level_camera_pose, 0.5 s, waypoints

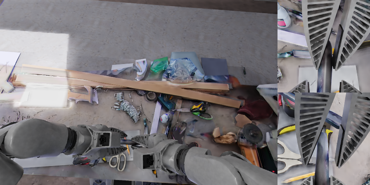R 4 556 11, -50 85 18, -2 -22 98, 18. L -40 559 15, 50 86 0, 2 -1 -100, 38. Camera 706, 3 92 38, 100 -4 0
R501639253450585518498478598018 L490640254550586500502499400038

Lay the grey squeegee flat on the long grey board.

R501639253450585518498478598000 L489640254550587501502499400000
